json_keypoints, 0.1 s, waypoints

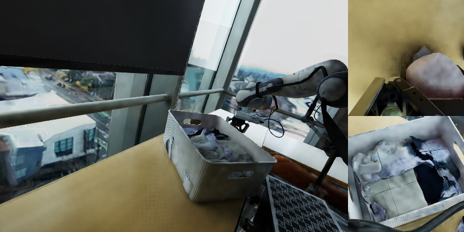R 624 -495 20, 7 -6 -100, 87 50 3, 66. Camera 376 561 408, 53 -77 -35, -74 -62 25
{"arm": {"points": [615.9, -488.2, 139.5, 586.7, -516.3, 18.7, 661.0, -473.8, 21.2]}}

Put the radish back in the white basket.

{"arm": {"points": [616.5, -489.1, 135.6, 605.0, -506.8, 15.3, 644.8, -484.2, 16.9]}}
